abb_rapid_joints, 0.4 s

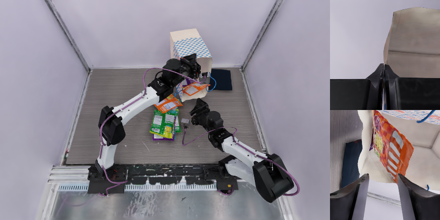R joints 27 59 18 26 0 -97, 326 -181 184, 87 43 -25, 16 23 96, 44. L joints -48 118 112 7 0 80, 451 -144 398, 67 -75 2, -12 -13 -98, 3. Camera -165 -12 972, 50 1 -87, 0 -100 -2
T_ROB_R: MoveAbsJ [26.6,59.3,18.4,26.3,0.4,-97.4], vmax, fine, tool0;
T_ROB_R: g_MoveTo 44.1;
T_ROB_L: MoveAbsJ [-48.4,117.8,112.0,6.7,0.0,80.0], vmax, fine, tool0;
T_ROB_L: g_MoveTo 2.5;

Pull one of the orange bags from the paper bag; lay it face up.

T_ROB_R: MoveAbsJ [26.3,59.5,19.9,29.1,1.2,-98.3], vmax, fine, tool0;
T_ROB_R: g_MoveTo 44.7;
T_ROB_L: MoveAbsJ [-48.5,117.7,111.6,6.7,-0.4,80.0], vmax, fine, tool0;
T_ROB_L: g_MoveTo 0.0;
